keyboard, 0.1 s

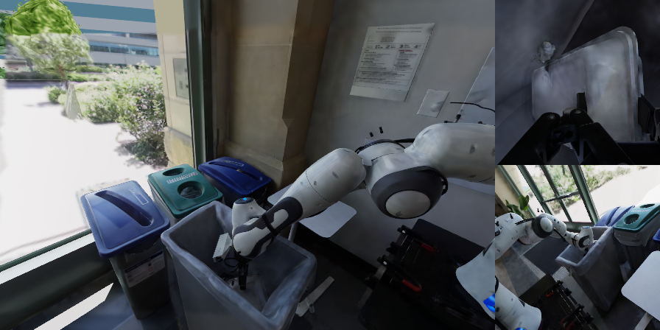R 31 757 502, 5 98 -21, 8 20 98, 51. Camera 698, 3 44 90, 100 -6 0

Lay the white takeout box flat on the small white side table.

> r1 x39
